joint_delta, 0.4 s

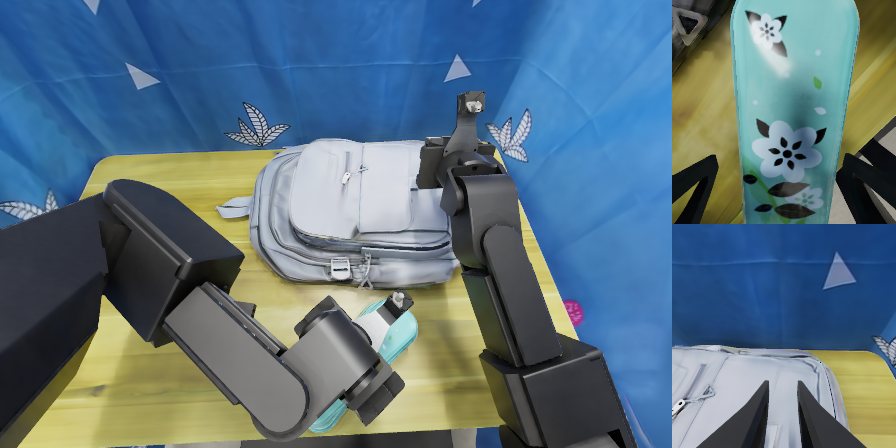R joints -6 5 17 -109 -1 -14 47, 586 -138 191, 92 7 -37, 7 -100 0, 21. L joints 48 -12 -121 127 31 79 -85, 269 7 81, 10 -10 -99, -76 -65 -1, 99. Torso joints 58. Base. Camera 217 24 558, 50 1 -87, 1 -100 -1

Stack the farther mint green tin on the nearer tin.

R500500500503499500485501 L531520394569359605465501 B500500500
